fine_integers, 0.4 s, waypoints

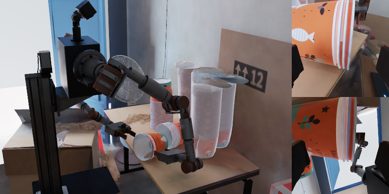R 322 -321 100, -26 94 -23, -96 -22 17, 71. L 220 -66 103, 46 -88 -13, -86 -47 17, 72. Camera -334 -1717 992, 35 87 -34, 93 -37 0
32160,-32130,9954,-15123,13850,13717,7096,22042,-6593,10262,17135,-8438,13498,7200

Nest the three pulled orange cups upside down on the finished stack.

31700,-30665,9313,-15097,13864,13720,7200,22450,-7405,9503,17235,-8334,13460,7184
